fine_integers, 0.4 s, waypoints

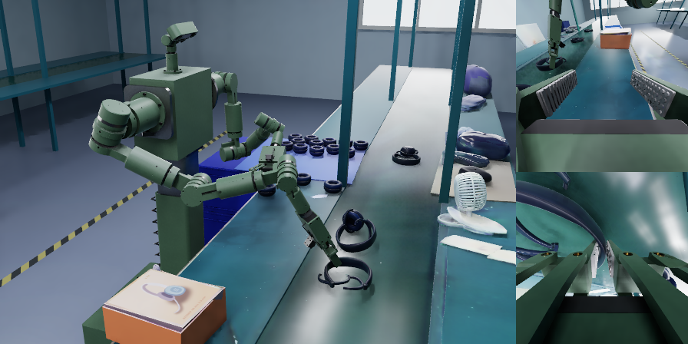R 681 -242 43, 37 36 -86, -66 75 3, 13. L 361 -3 162, 13 -92 -38, -99 -11 -7, 83. Camera 946 -1676 866, -32 88 -34, 94 34 0
68123,-24241,4341,-9204,24646,2932,1279,36096,-315,16229,15739,-14711,11277,8268

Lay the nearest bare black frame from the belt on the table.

59328,-26397,7341,-9201,24617,2914,0,36131,-339,16266,15723,-14663,11316,8520
